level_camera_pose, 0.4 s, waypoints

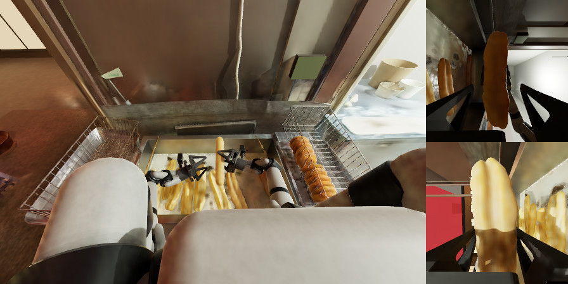R 23 599 458, -90 1 43, 0 100 -1, 67. L -52 594 414, 87 0 50, 0 -100 0, 89. Base. Camera 841, -1 73 68, 100 2 0
R506650364410501543500600499067 L487649353587500550500400500089 B500500500

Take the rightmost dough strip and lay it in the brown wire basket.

R506650364410501543500600499064 L490650354589498545497400500089
